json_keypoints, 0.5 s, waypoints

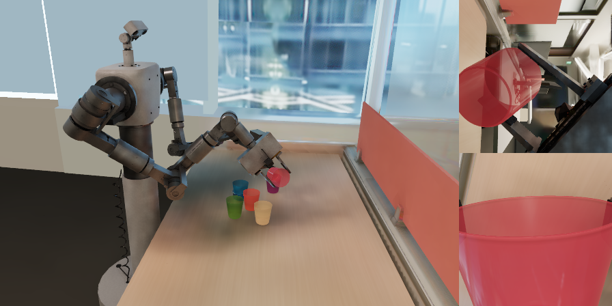R 639 -159 219, 65 1 -76, -71 -37 -61, 76. L 620 -33 255, 57 -82 0, 0 0 100, 94. Camera 568 -1498 808, -9 93 -34, 100 10 0
{"right": {"points": [561.4, -159.9, 310.7, 673.3, -141.3, 248.7, 605.3, -176.6, 190.2]}, "left": {"points": [551.6, 65.9, 254.6, 619.8, -32.6, 312.0, 620.0, -32.9, 198.0]}}

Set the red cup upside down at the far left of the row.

{"right": {"points": [543.8, -129.8, 331.6, 658.4, -139.4, 279.0, 603.6, -143.5, 221.0]}, "left": {"points": [551.5, 65.9, 254.8, 619.6, -32.7, 312.2, 619.9, -32.9, 198.2]}}
